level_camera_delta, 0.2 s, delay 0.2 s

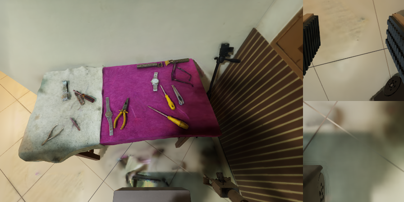R 337 849 -5, 2 94 34, 100 -2 0, 76. L -791 491 131, 0 100 0, 78 0 63, 41. Base. Head 0 61. Camera 578, 0 87 49, 100 0 0

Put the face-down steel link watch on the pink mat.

R500500500 L500500500500500500499 B503491477
